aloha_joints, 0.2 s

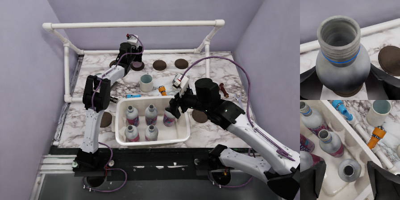R joints 38 56 53 -26 -14 -8, 226 -80 239, 51 72 -47, 81 -58 -1, 73. L joints -17 140 109 17 1 -1, 657 97 121, 92 -30 -24, -31 -95 1, 64. Camera -112 25 855, 49 -1 -87, -2 -100 0
[-0.305, 2.439, 1.905, 0.295, 0.009, -0.025, 0.70, 0.655, 0.985, 0.930, -0.446, -0.249, -0.145, 0.79]

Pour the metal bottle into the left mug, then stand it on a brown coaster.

[-0.308, 2.429, 1.907, 0.318, -0.006, -0.016, 0.62, 0.655, 0.985, 0.930, -0.446, -0.249, -0.145, 0.80]
